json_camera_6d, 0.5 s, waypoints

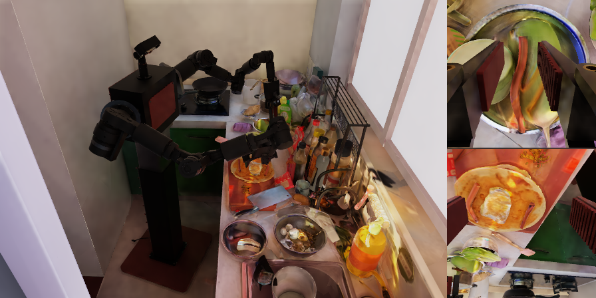R 145 67 1473, -12 45 89, -97 13 -20, 85. L 300 -195 1980, 13 90 43, -78 36 -51, 31. Camera 1084, 0 -83 -56
{"right": {"position": [0.145, 0.067, 1.473], "rotation": [0.203, 0.885, -0.419, -0.972, 0.130, -0.197], "gripper": 0.085}, "left": {"position": [0.300, -0.195, 1.980], "rotation": [0.612, 0.267, -0.744, -0.780, 0.357, -0.514], "gripper": 0.031}}

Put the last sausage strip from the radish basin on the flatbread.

{"right": {"position": [0.144, 0.067, 1.475], "rotation": [0.204, 0.884, -0.420, -0.972, 0.131, -0.197], "gripper": 0.085}, "left": {"position": [0.303, -0.165, 1.995], "rotation": [0.613, 0.268, -0.743, -0.780, 0.357, -0.515], "gripper": 0.023}}
